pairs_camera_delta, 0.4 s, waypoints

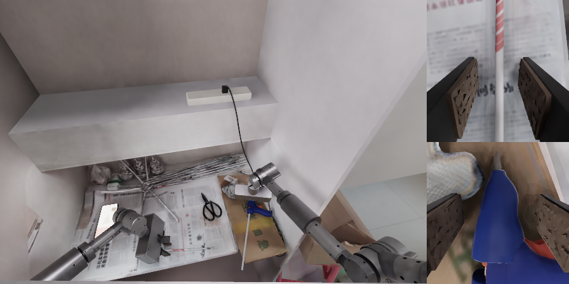R 186 279 978, 14 47 87, 98 5 -19, 56. L -190 437 828, 33 69 64, 4 67 -74, 31. Base. Camera 900, 1 -74 -68

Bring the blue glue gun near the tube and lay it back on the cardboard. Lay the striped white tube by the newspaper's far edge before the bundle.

R: position x=-1 y=-1 z=+1 rotation rx=+0.1 ry=-0.2 rz=+0.5 grip=-56 | L: position x=+1 y=-1 z=+1 rotation rx=+0.6 ry=+0.1 rz=+0.0 grip=-30 | base forward=+0 left=+0 turn_left=+0.0
